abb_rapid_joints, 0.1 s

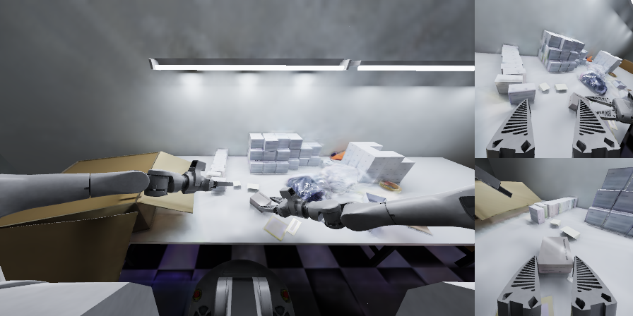R joints 4 -68 -126 -105 69 12 -7, 419 -139 45, 63 54 -56, 65 -76 1, 90. L joints 0 78 98 -123 -96 10 12, 442 107 171, 63 -53 -56, -46 -84 29, 118. Base. Camera -118 25 654, 86 0 -50, 0 -100 0
T_ROB_R: MoveAbsJ [4.0,-68.5,-125.8,-105.1,69.2,11.8,-6.5], vmax, fine, tool0;
T_ROB_R: g_MoveTo 90.3;
T_ROB_L: MoveAbsJ [0.0,78.5,98.3,-122.7,-95.5,9.5,11.7], vmax, fine, tool0;
T_ROB_L: g_MoveTo 118.5;
Set_base [0.0,0.0,0.0];

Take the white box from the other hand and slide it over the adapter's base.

T_ROB_R: MoveAbsJ [3.9,-68.0,-125.8,-104.5,69.2,12.4,-6.5], vmax, fine, tool0;
T_ROB_R: g_MoveTo 84.3;
T_ROB_L: g_MoveTo 120.0;
